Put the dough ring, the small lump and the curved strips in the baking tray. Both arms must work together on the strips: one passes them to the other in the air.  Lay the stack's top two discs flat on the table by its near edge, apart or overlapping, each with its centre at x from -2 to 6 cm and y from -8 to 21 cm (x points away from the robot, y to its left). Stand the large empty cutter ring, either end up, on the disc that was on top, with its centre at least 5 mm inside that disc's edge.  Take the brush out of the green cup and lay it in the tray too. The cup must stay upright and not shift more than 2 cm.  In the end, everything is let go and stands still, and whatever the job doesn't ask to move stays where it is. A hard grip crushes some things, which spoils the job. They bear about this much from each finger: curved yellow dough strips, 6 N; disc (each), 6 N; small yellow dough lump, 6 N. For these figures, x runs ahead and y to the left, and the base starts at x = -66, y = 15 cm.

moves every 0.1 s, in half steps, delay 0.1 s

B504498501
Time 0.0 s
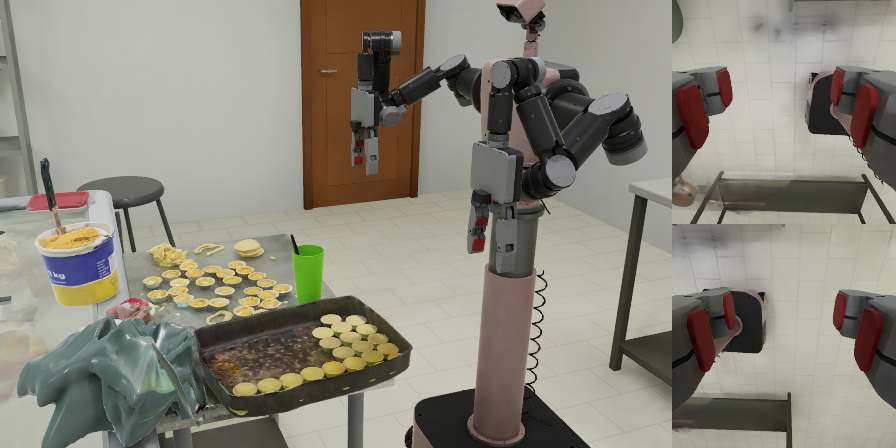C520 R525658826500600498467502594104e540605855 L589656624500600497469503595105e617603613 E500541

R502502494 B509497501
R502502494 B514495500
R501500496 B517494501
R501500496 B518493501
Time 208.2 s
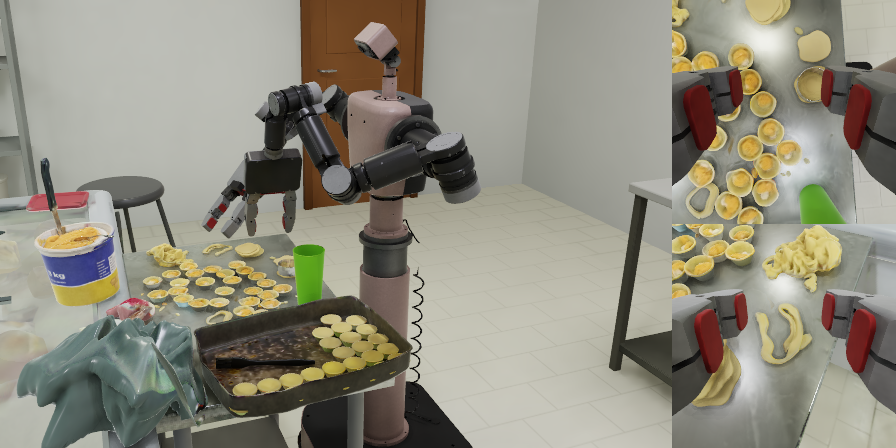C520 R407693770449565443430506571083e447622886 L454670713489591540597501524086e502619652 E500541

hold
hold
hold
hold
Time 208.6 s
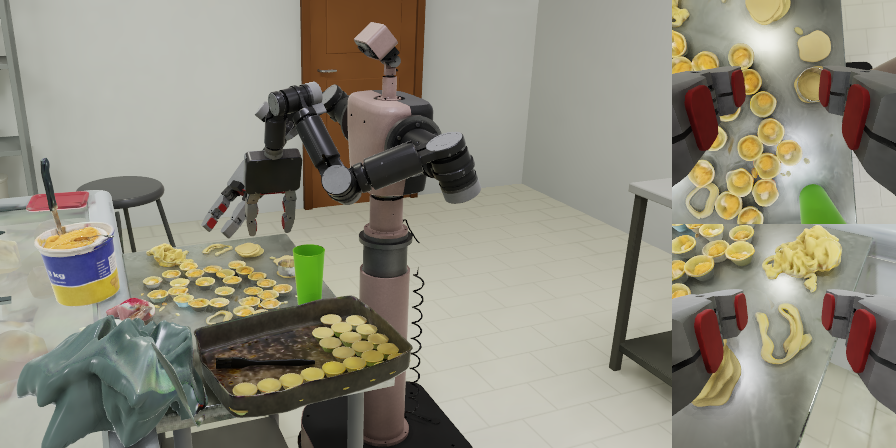C520 R407693770449565443430506571083e447622886 L454670713489591540597501524085e502619652 E500541

hold
hold
hold
hold
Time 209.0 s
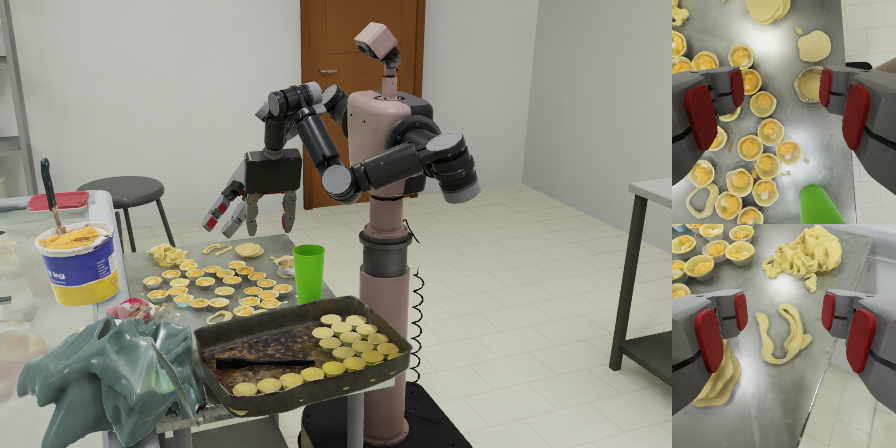C520 R407693770449565443430506571083e447622886 L454670713489591540597501524086e502619652 E500541

hold
hold
hold
hold
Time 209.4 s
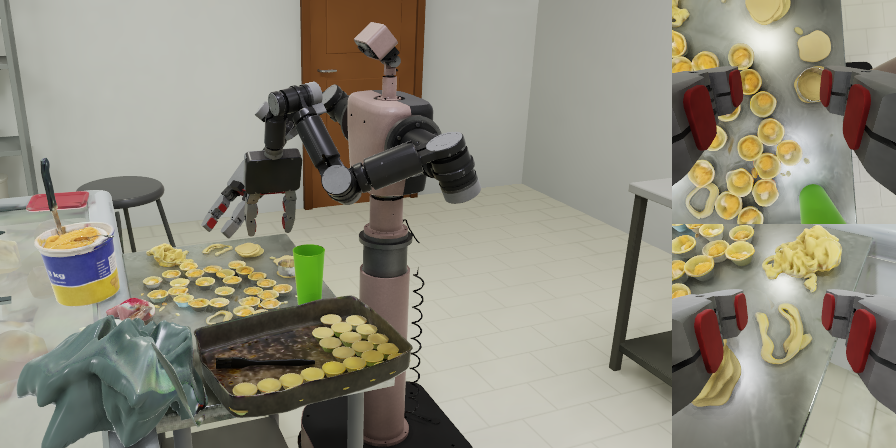C520 R407693770449565443430506571083e447622886 L454670713489591540597501524085e502619652 E500541

hold
hold
hold
hold
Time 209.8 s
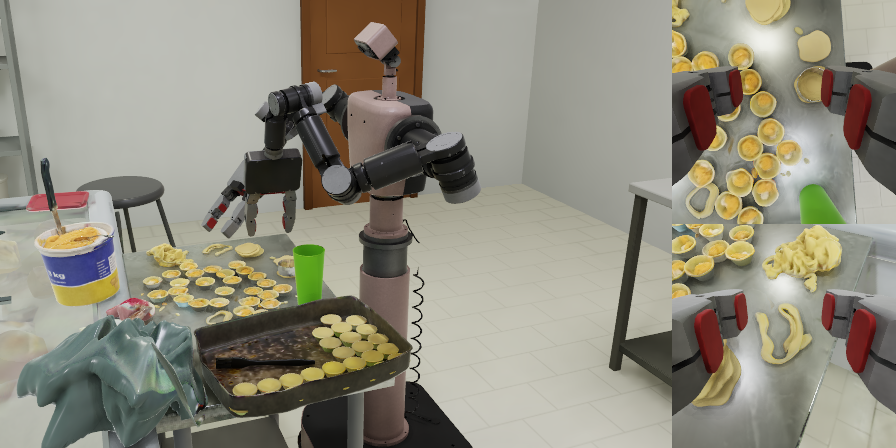C520 R407693770449565443430506571083e447622886 L454670713489591540597501524085e502619652 E500541

hold
hold
hold
hold
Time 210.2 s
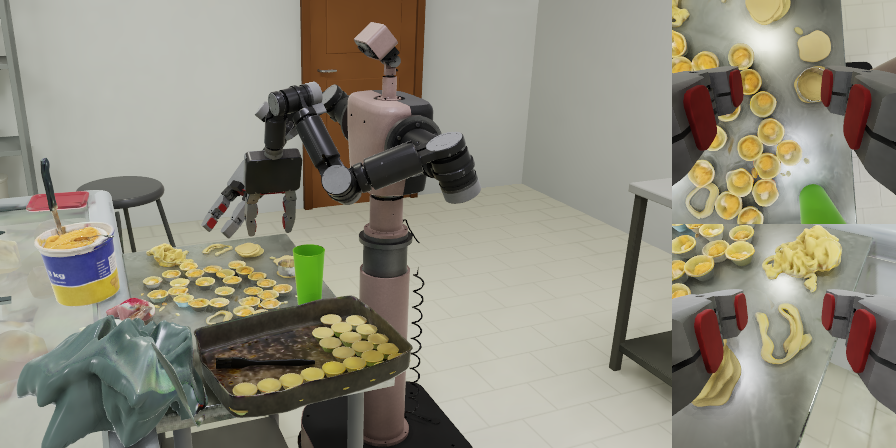C520 R407693770449565443430506571083e447622886 L454670713489591540597501524086e502619652 E500541

hold
hold
hold
hold
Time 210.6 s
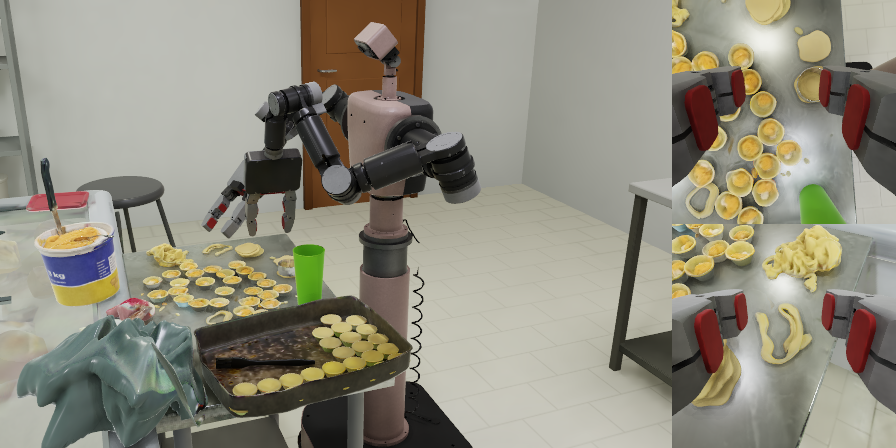C520 R407693770449565443430506571083e447622886 L454670713489591540597501524085e502619652 E500541

hold
hold
hold
hold
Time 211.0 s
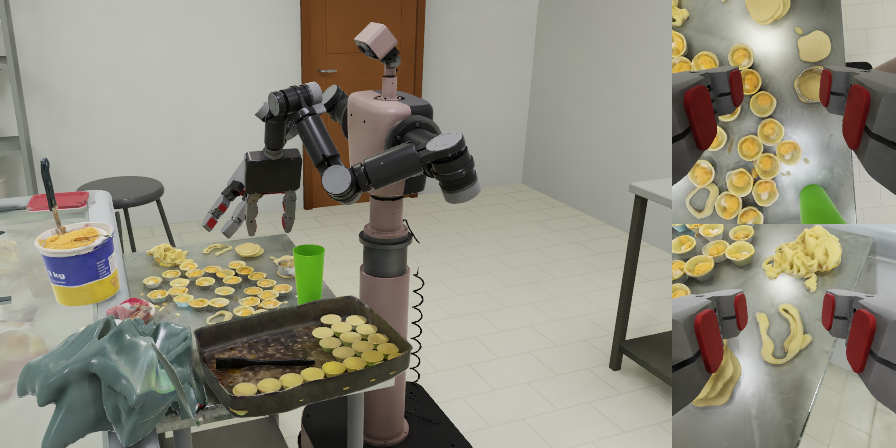C520 R407693770449565443430506571083e447622886 L454670713489591540597501524085e502619652 E500541

hold
hold
hold
hold
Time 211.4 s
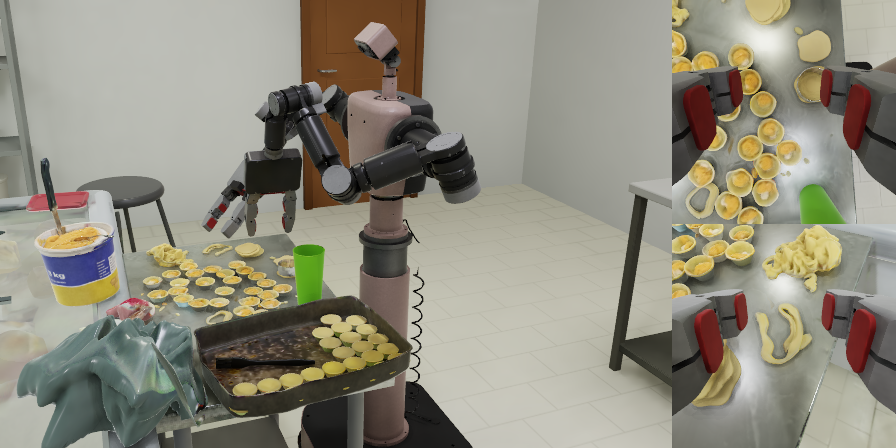C520 R407693770449565443430506571083e447622886 L454670713489591540597501524085e502619652 E500541

hold
hold
R499502497497496503495
R499502496494492506495
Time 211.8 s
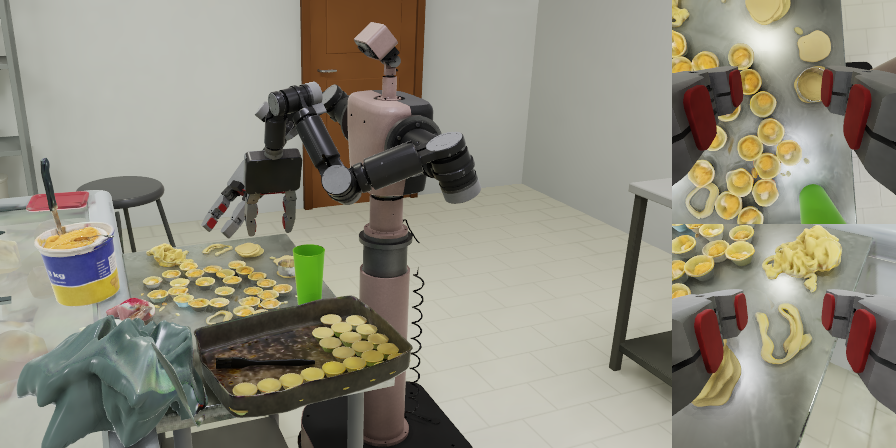C520 R408693769449564442429507570080e448622887 L454670713489591540597501524086e502619652 E500541

R497508501493490508500
R494512500492488510500e554548546
R497512501491490507500e559558542
R501514504495496502500e543540524 L500496500
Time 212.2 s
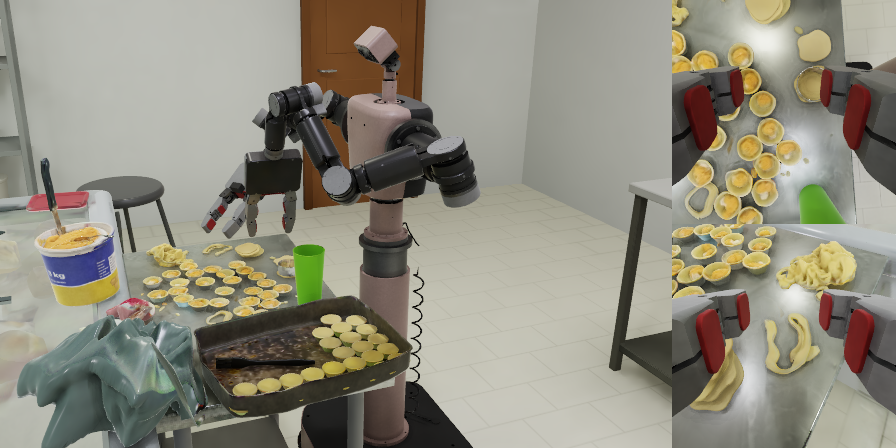C520 R408693767452557433422507562079e454626894 L454671713489591540597501524086e502619653 E500541

R501512503497496503500 L500496500
R499506496494492506500
R498508499494490506500
R497510501496492505500e523498514
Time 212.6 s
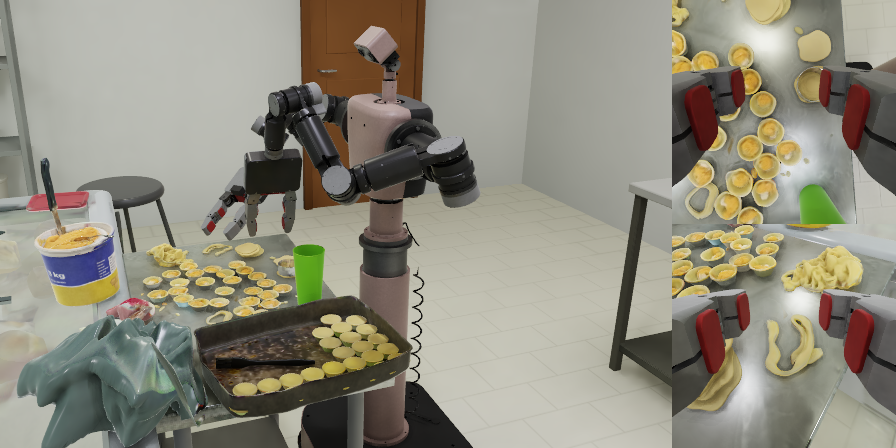C520 R408694766454552428418507557078e459630898 L454671713489591540597501524085e502619653 E500541

R497508501496494505500e522506510
R499508502497496503500
R500506500497494503500
R498504499497492503500
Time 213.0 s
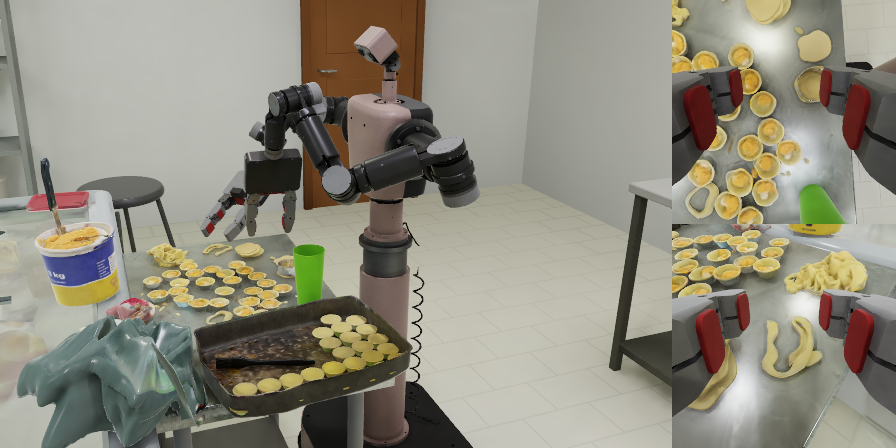C520 R407694766456548424416506553078e462629900 L454671713489591540597501524085e502619653 E500541

R498506499496492505500e511498504
R496506499496494505500e514504503
R498508499495494502500
R499504497495494502500
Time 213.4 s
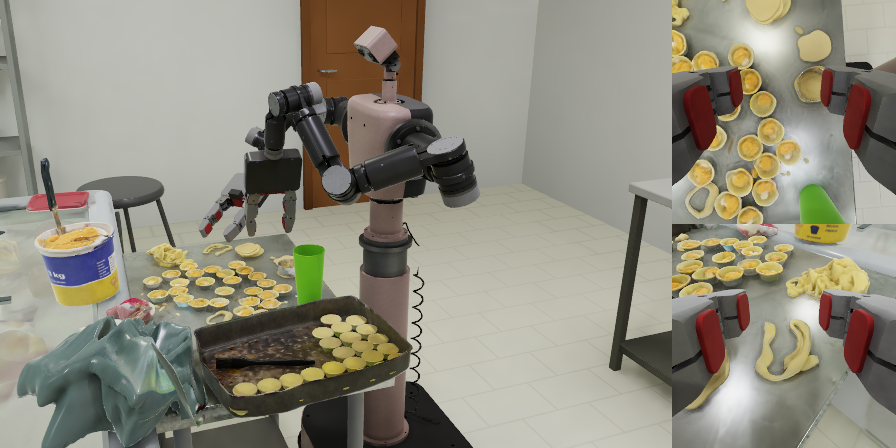C520 R407695765458544420412504548078e462628901 L454671713489591540597501524085e502619653 E500541

R497506501497494503500
R498506499496494505500
R496504499496494505500
Re492488493
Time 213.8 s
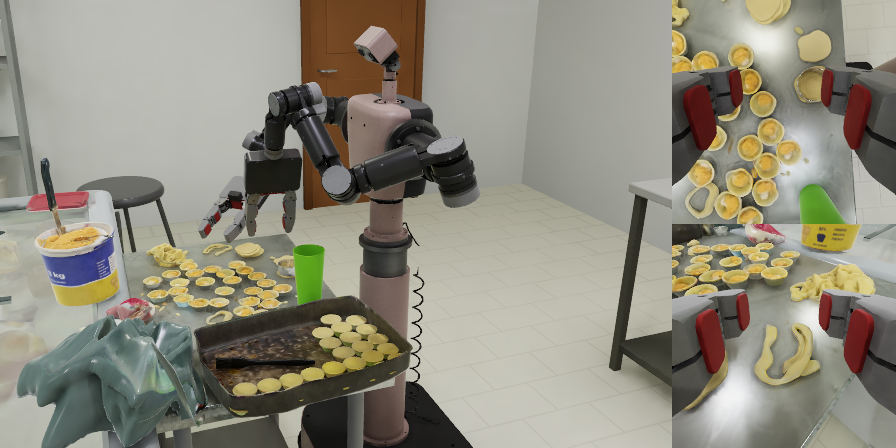C520 R407696765461540417410503544078e461626901 L454671713489591540597501524086e502619653 E500541

Re496488494
hold
hold
hold
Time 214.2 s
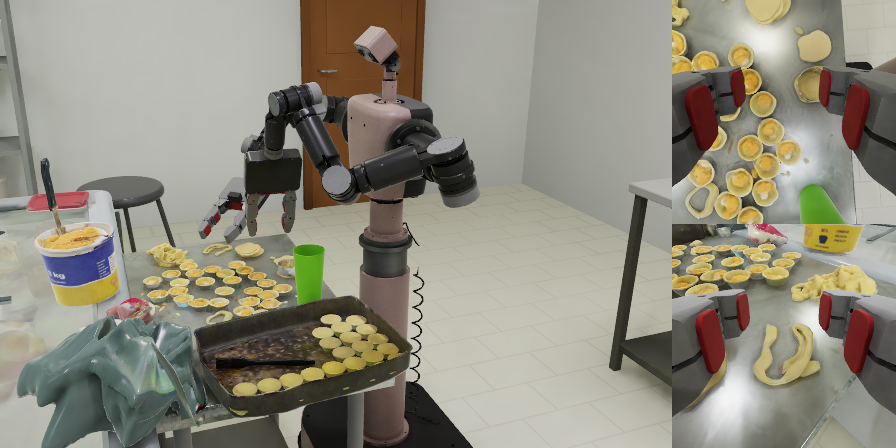C520 R407696765462539416410503543078e460625900 L454670713489591540597501524085e502619653 E500541

hold
hold
hold
hold
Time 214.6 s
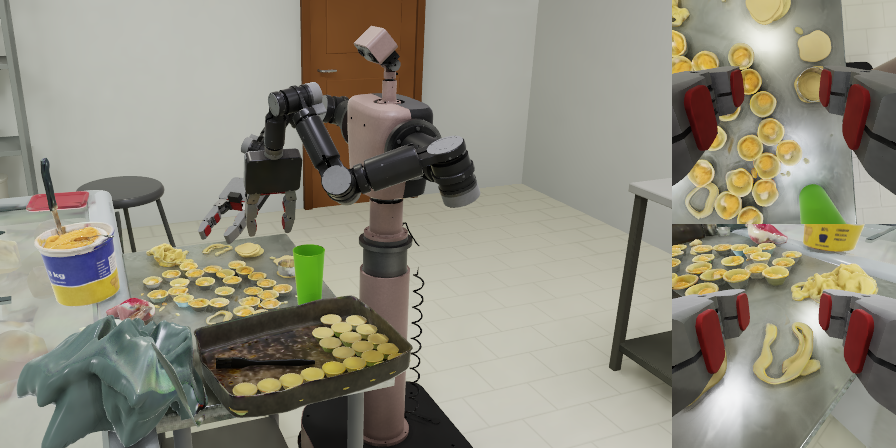C520 R407696765462539416410503543078e460625900 L454670713489591540597501524086e502619653 E500541

hold
hold
hold
hold
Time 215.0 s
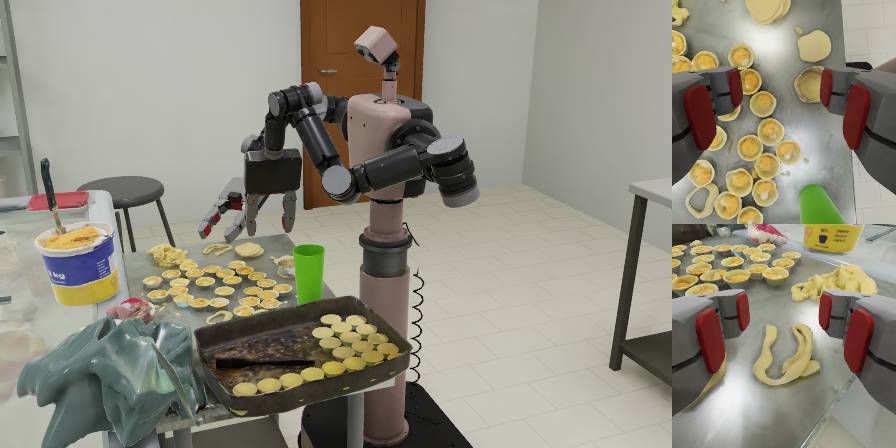C520 R406696765462539416410503543078e460625900 L454670713489591540597501524084e502619653 E500541

hold
hold
hold
hold
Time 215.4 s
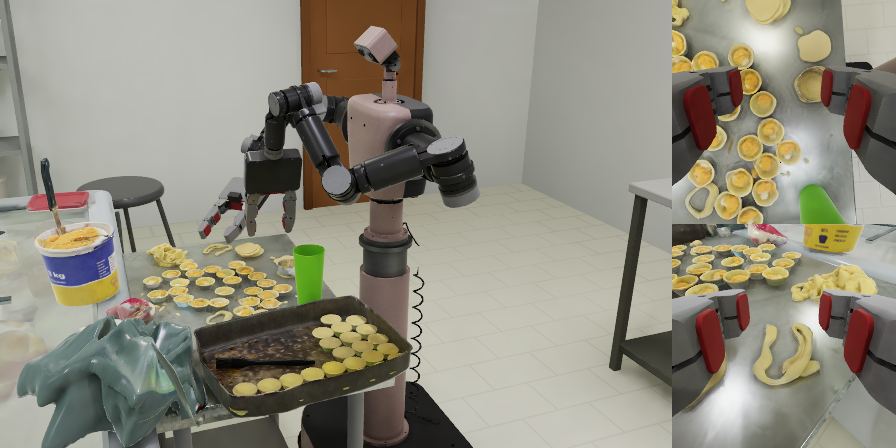C520 R406696765462539416410503543078e460625900 L454670713489591540597501524085e502619653 E500541

hold
hold
hold
hold
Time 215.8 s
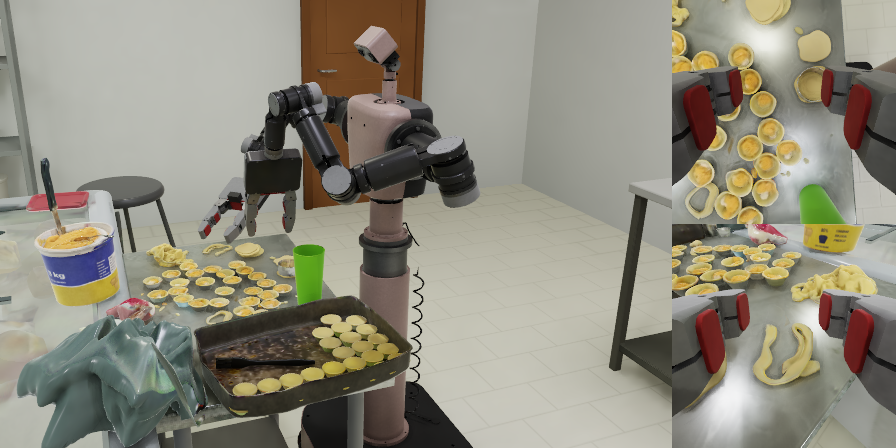C520 R406696765462539416410503543078e460625900 L454670713489591540597501524086e502619653 E500541

hold
hold
hold
hold
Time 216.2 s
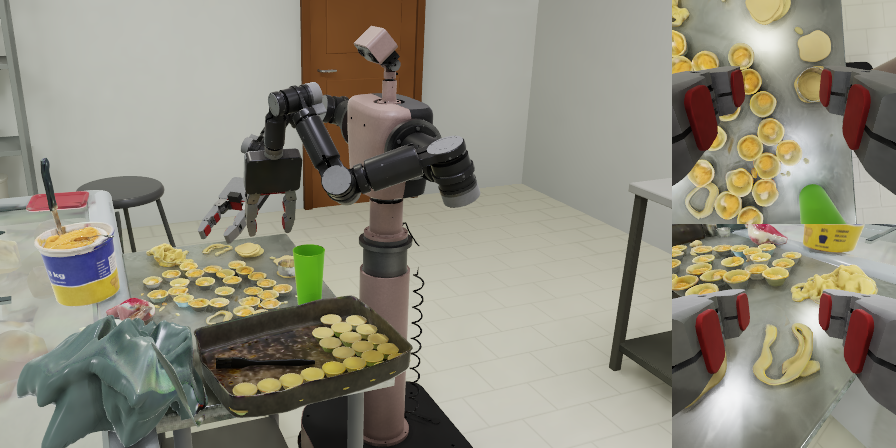C520 R406696765462539416410503543078e460625900 L454670713489591540597501524085e502619653 E500541

hold
hold
hold
hold
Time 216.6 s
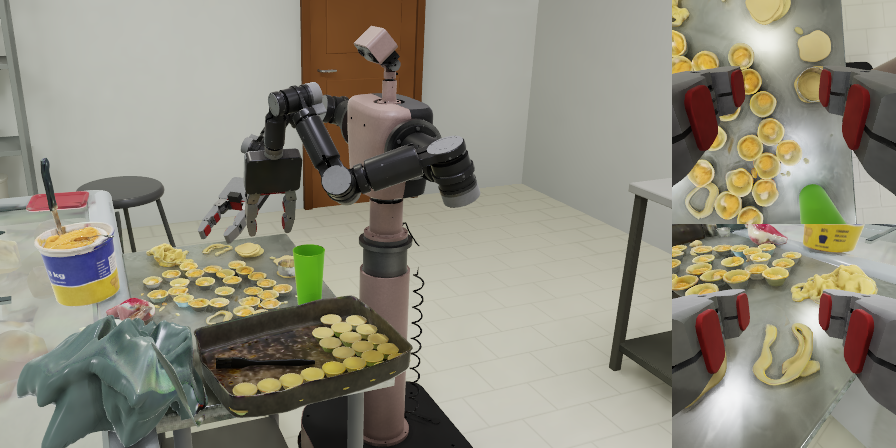C520 R406696765462539416410503543078e460625900 L454670713489591540597501524085e502619653 E500541

hold
hold
hold
hold
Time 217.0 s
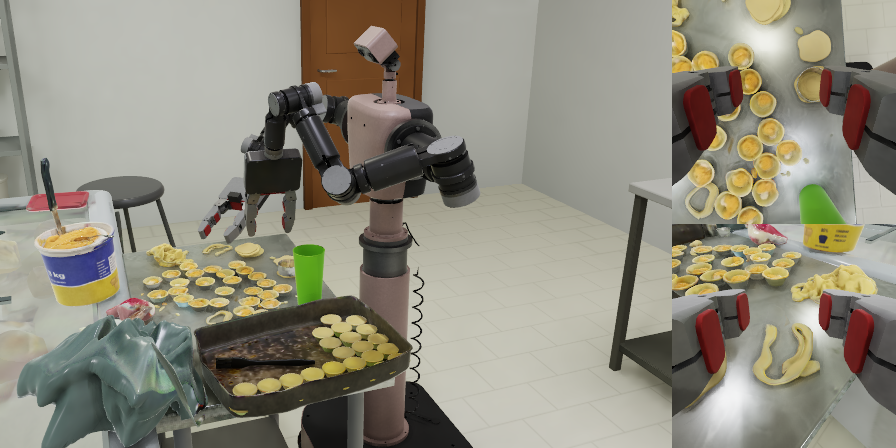C520 R406696765462539416410503543078e460625900 L454670713489591540597501524085e502619653 E500541

hold
hold
hold
hold
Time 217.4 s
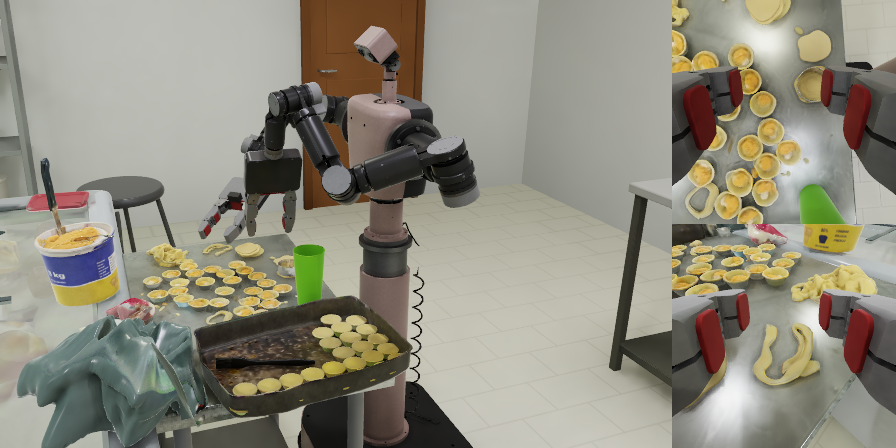C520 R406696765462539416410503543078e460625900 L454670713489591540597501524085e502619653 E500541

hold
hold
hold
hold
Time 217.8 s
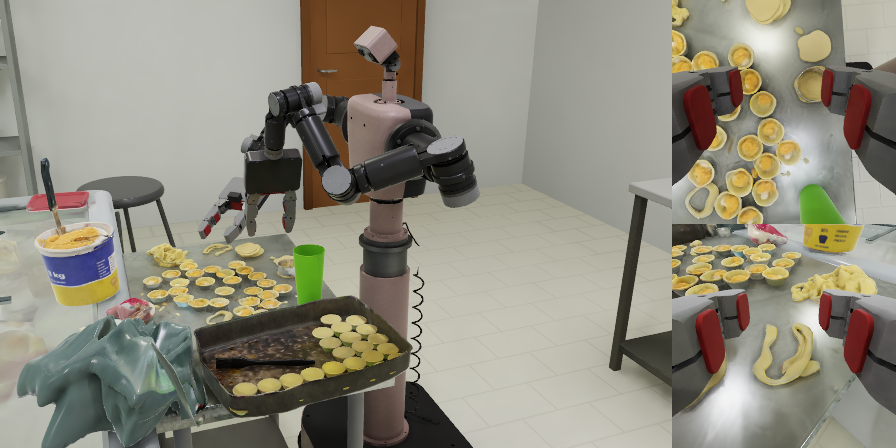C520 R406696765462539416410503543078e460625900 L454670713489591540597501524086e502619653 E500541

hold
hold
hold
hold
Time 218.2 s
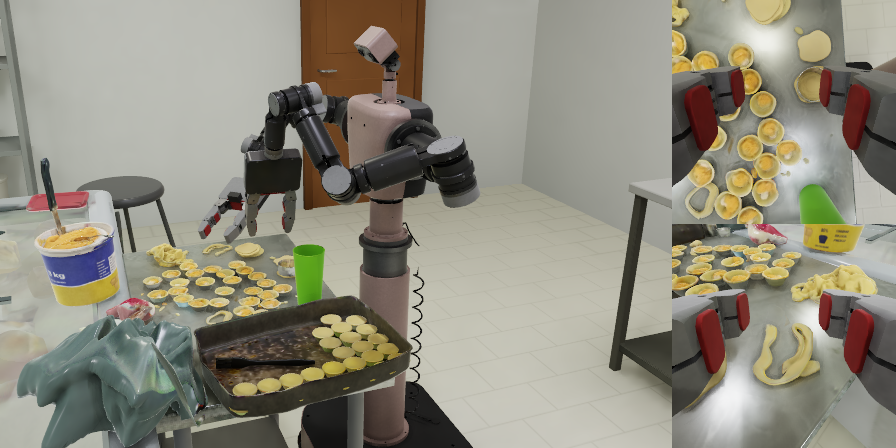C520 R406696765462539416410503543078e460625900 L454670713489591540597501524085e502619653 E500541

hold
hold
hold
hold
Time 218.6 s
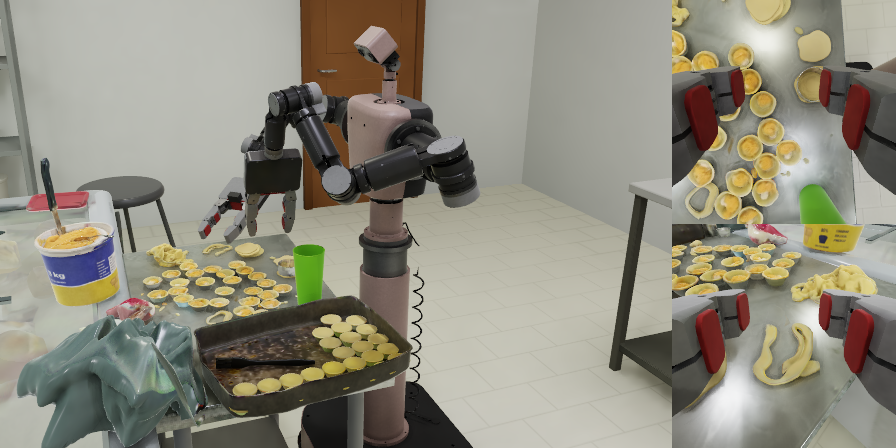C520 R406696765462539416410503543078e460625900 L454670713489591540597501524085e502619653 E500541

hold
hold
hold
hold
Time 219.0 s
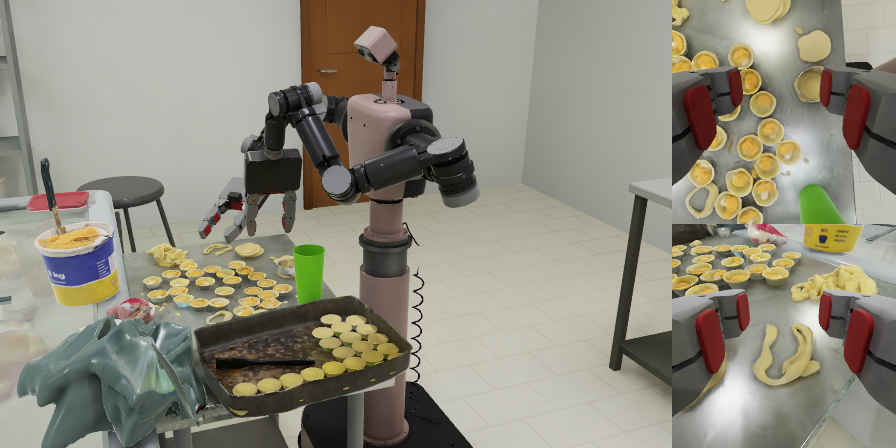C520 R406696765462539416410503543078e460625900 L454670713489591540597501524085e502619653 E500541

hold
hold
hold
hold
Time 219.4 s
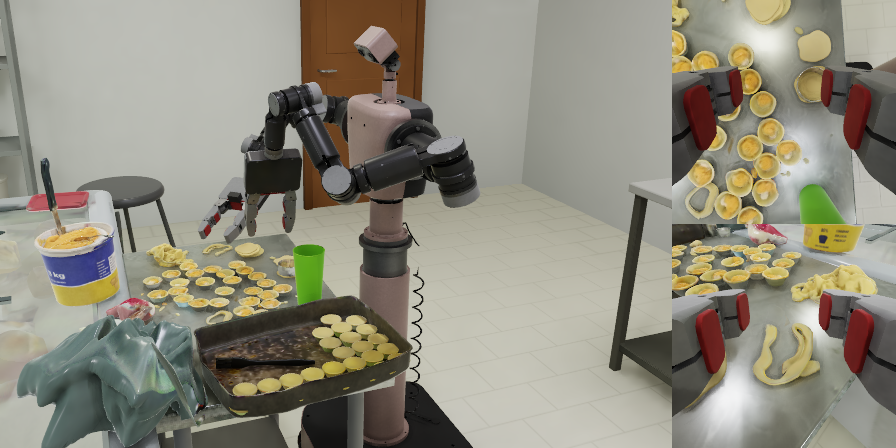C520 R406696765462539416410503543078e460625900 L454670713489591540597501524085e502619653 E500541

hold
hold
hold
hold
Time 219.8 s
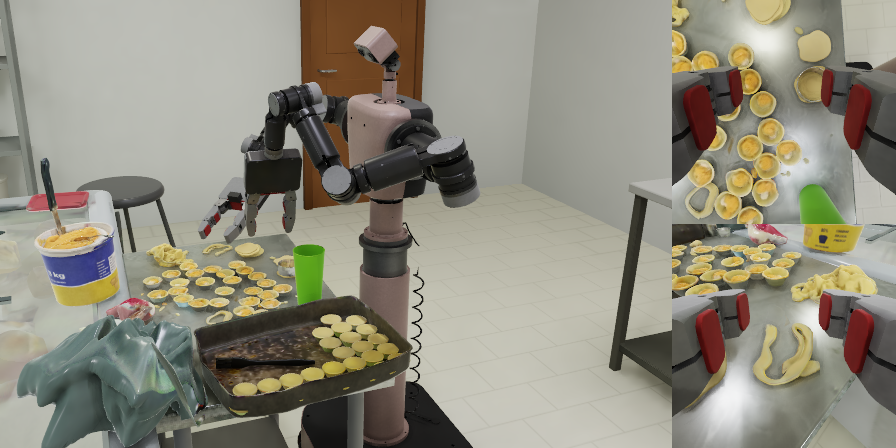C520 R406696765462539416410503543078e460625900 L454670713489591540597501524086e502619653 E500541

hold
hold
hold
hold
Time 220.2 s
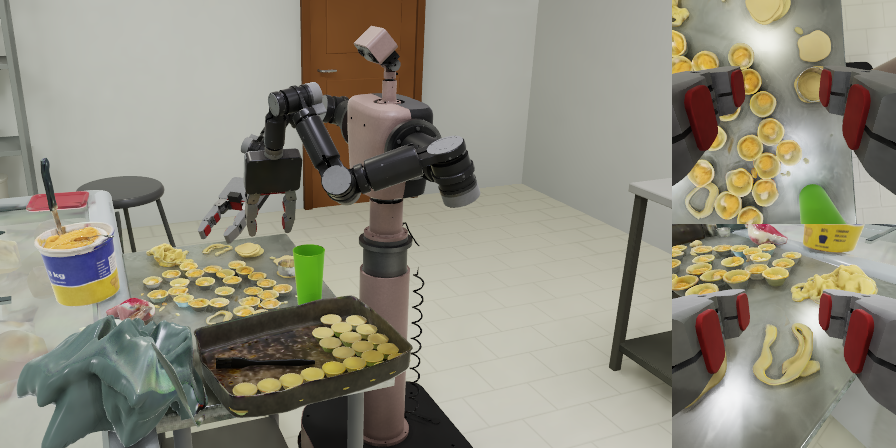C520 R406696765462539416410503543078e460625900 L454670713489591540597501524085e502619653 E500541

hold
hold
hold
hold
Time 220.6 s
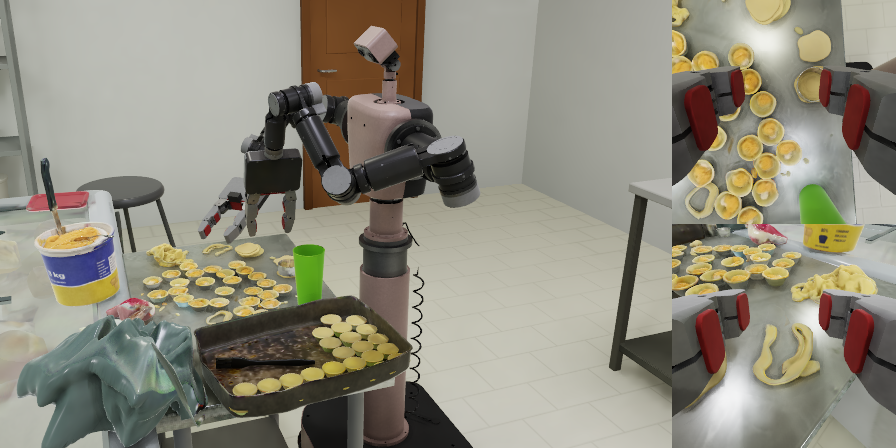C520 R406696765462539416410503543078e460625900 L454670713489591540597501524085e502619653 E500541

hold
hold
hold
hold
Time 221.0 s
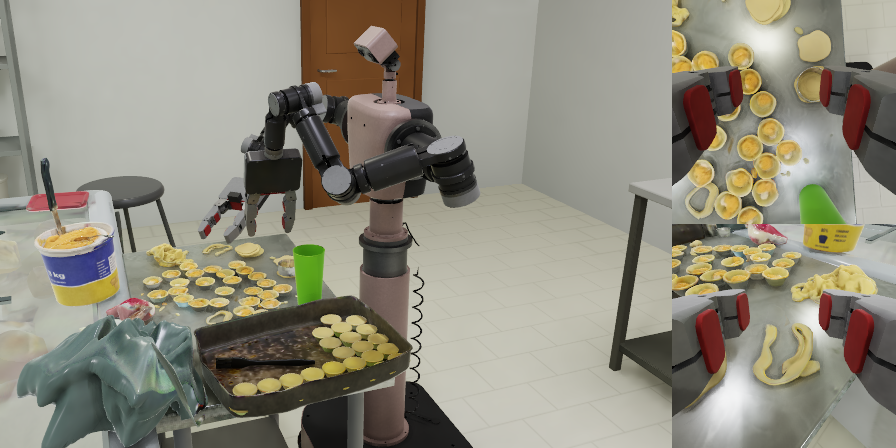C520 R406696765462539416410503543078e460625900 L454670713489591540597501524085e502619653 E500541

hold
hold
hold
hold
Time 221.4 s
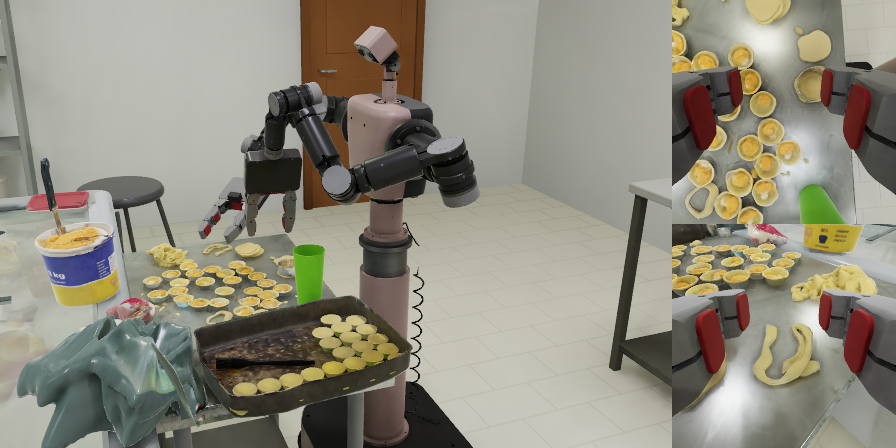C520 R406696765462539416410503543078e460625900 L454670713489591540597501524085e502619653 E500541

hold
hold
hold
hold
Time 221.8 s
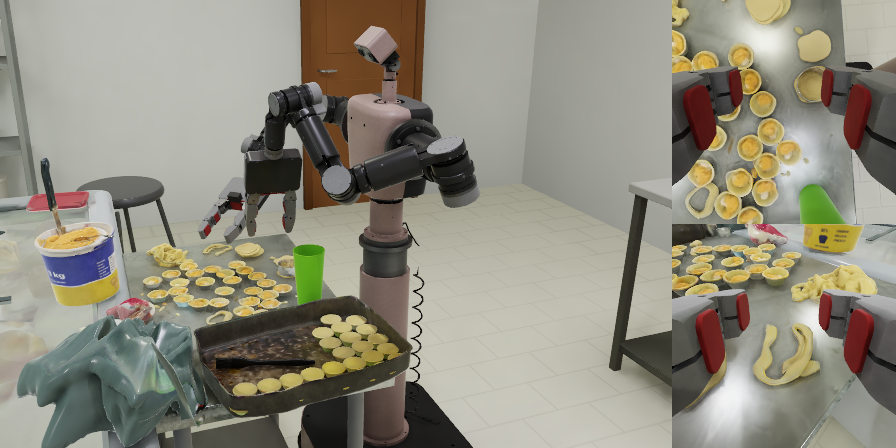C520 R406696765462539416410503543078e460625900 L454670713489591540597501524086e502619653 E500541

hold
hold
hold
hold
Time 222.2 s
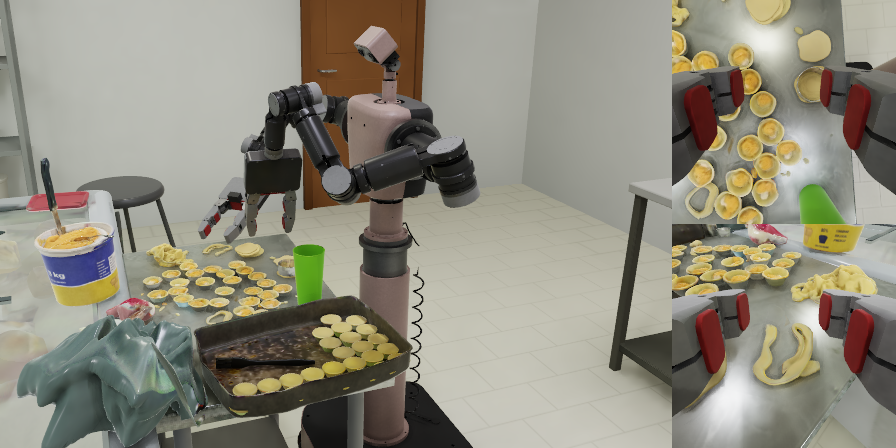C520 R406696765462539416410503543078e460625900 L454670713489591540597501524086e502619653 E500541

hold
hold
hold
hold
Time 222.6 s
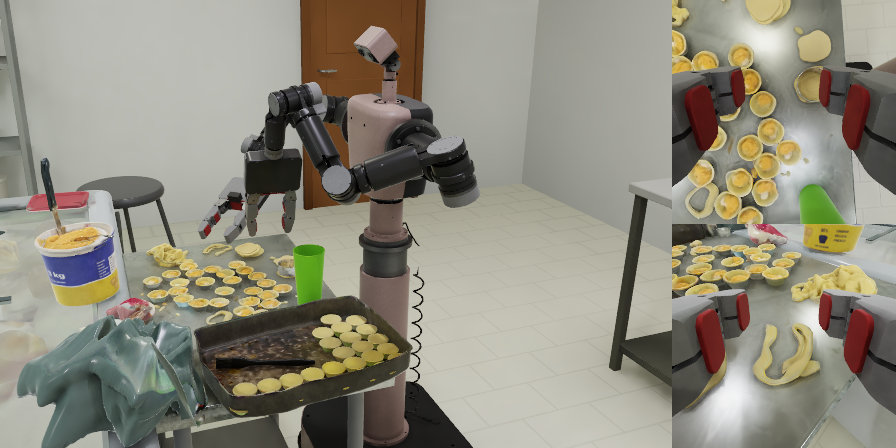C520 R406696765462539416410503543078e460625900 L454670713489591540597501524085e502619653 E500541

hold
hold
hold
hold
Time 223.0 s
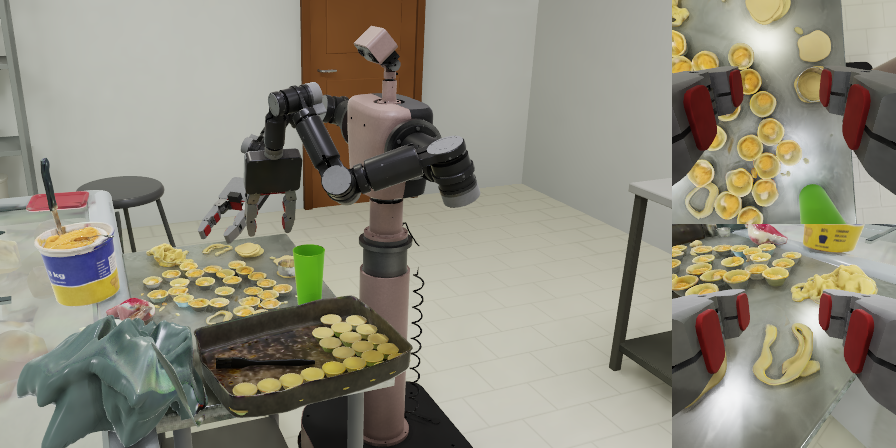C520 R406696765462539416410503543078e460625900 L454670713489591540597501524085e502619653 E500541

hold
Re502504501
R496500501502502501500e504508501
R492500499e504512501
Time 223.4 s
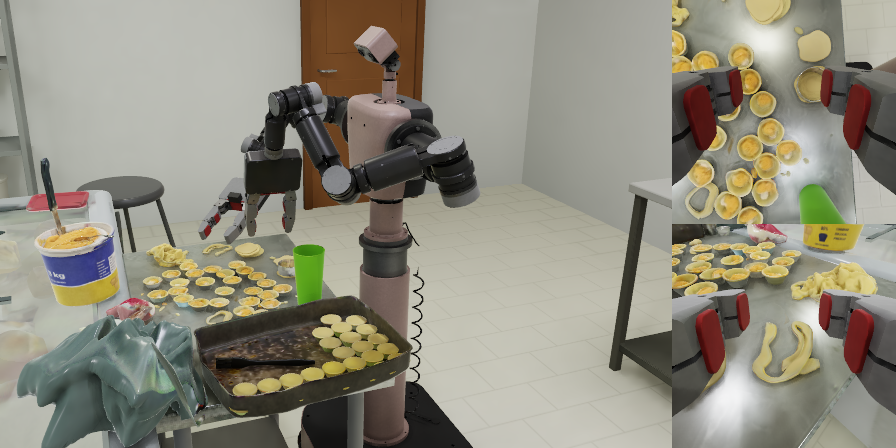C520 R406697765461540417410503543078e460625900 L454670713489591540597501524085e502619653 E500541

R491500497500504500500e504516499
R489500496501504503500e508522501
R491502497501504503500e508522501
R488502498502504501500e510524501
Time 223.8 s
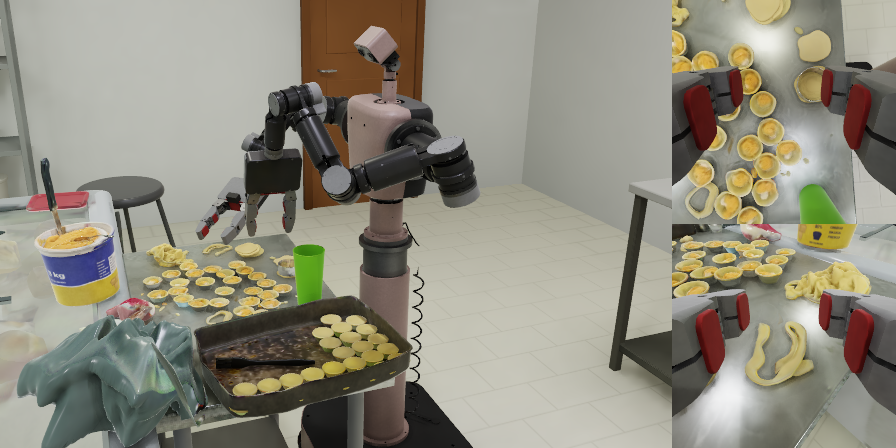C520 R404697765459541418411501546078e461629900 L454670713489591540597501524086e502619653 E500541

R489504500503504499500e514528503
R493506502503504499500e520534503
R499512504503504497500e527538503
R501506503e529532502
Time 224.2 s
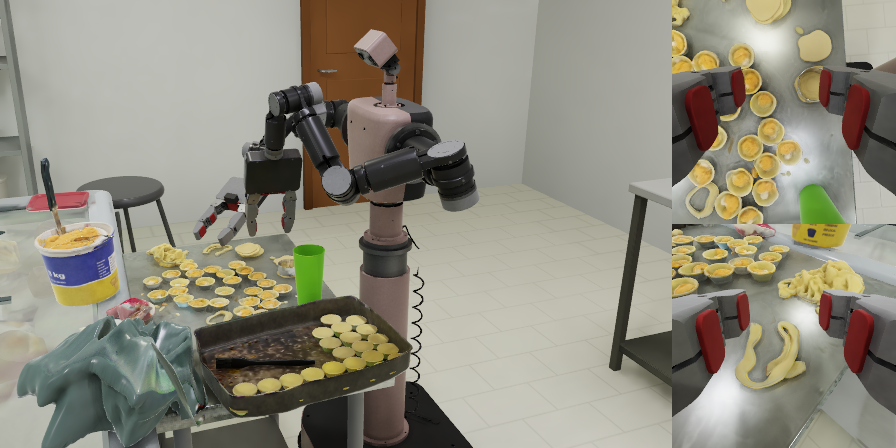C520 R402698765457543421412499548078e464635901 L454671713489591540597501524085e502619653 E500541

R504502501501500496500e529528502 L502494501
R508504503499498496500e532526501 L500494500
R508498503e535526502
R511500506498498495500e537526503
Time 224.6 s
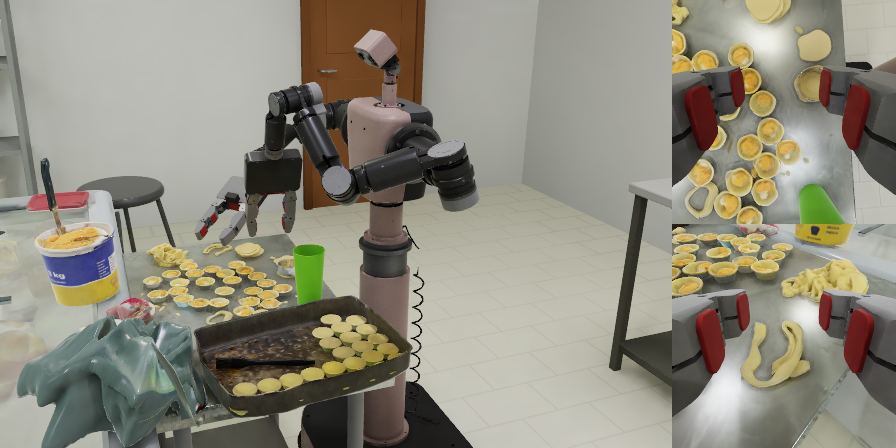C520 R403697765458544421412500547078e468641901 L454671713489591540597501524085e502619653 E500541

R511494506497496497500e535520502
R511488504495496496500e531516502
R509488505e527516503
R507488505494498498500e523514502
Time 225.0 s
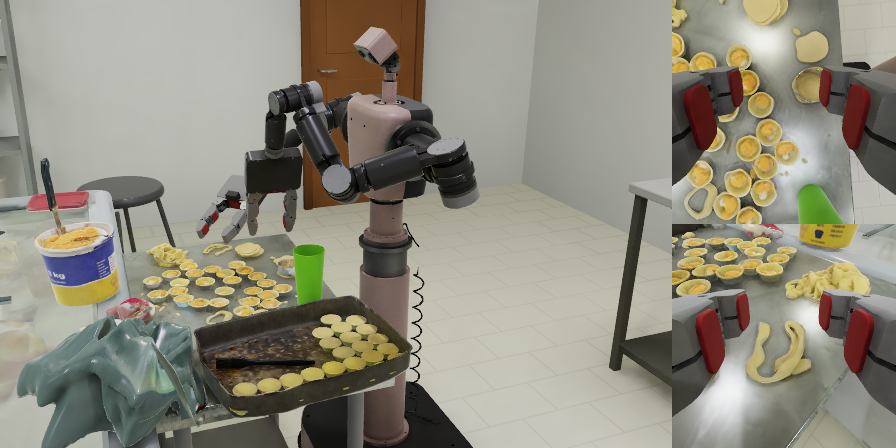C520 R405696766461543419410502544078e475646902 L455670714490591540597501523086e502619653 E500541

R505488504e521510501 L500504500
R505494504e515506501
R501492503499498502500e510502501
Re506500500
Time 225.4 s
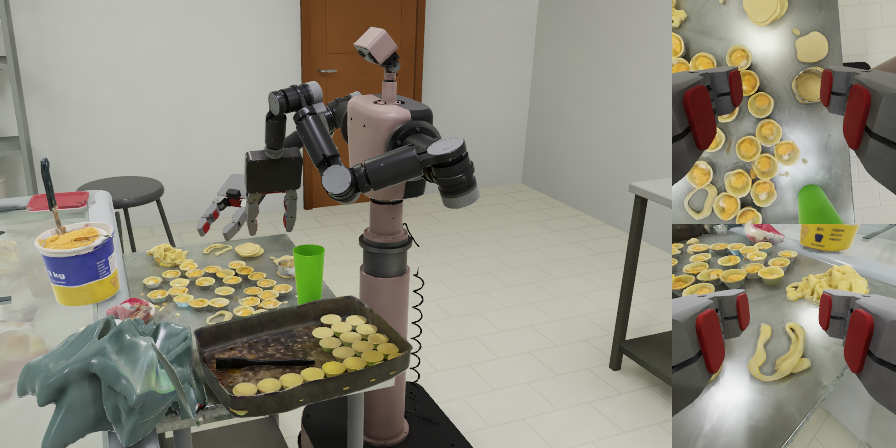C520 R405694767462541417410502543078e478648902 L455670714490591540597501523085e502619653 E500541

hold
hold
hold
hold
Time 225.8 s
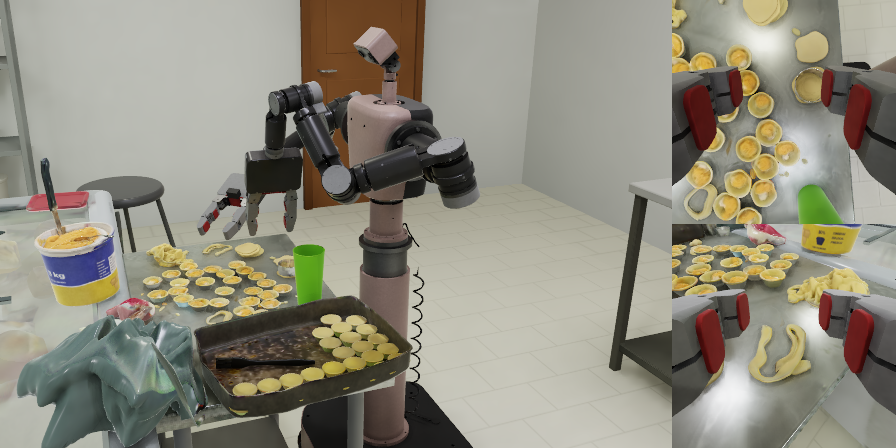C520 R405694767462540417409502542078e478648902 L455670714490591540597501523086e502619653 E500541

hold
hold
hold
hold
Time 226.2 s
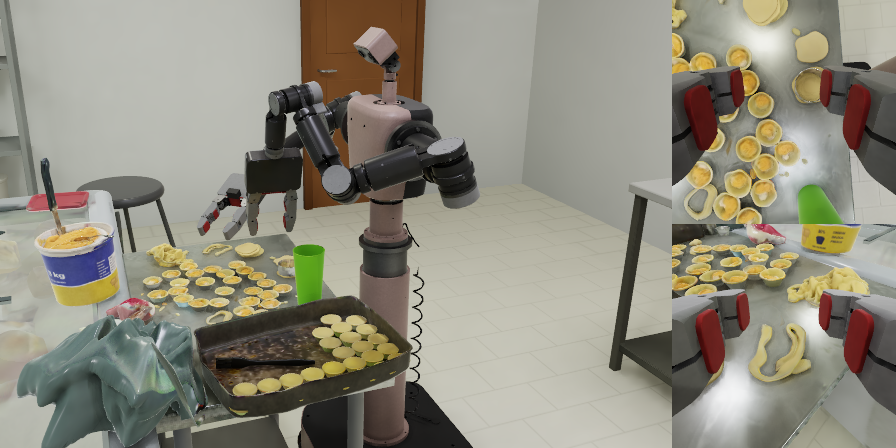C520 R405694767462541417410502543078e478648902 L455670714490591540597501523085e502619653 E500541

hold
hold
hold
hold
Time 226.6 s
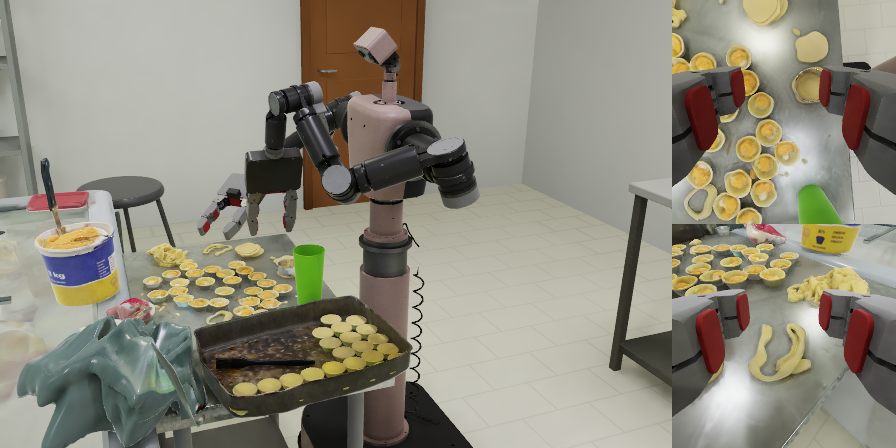C520 R405694767462541417410502543078e478648902 L455670714490591540597501523085e502619653 E500541

hold
hold
hold
hold
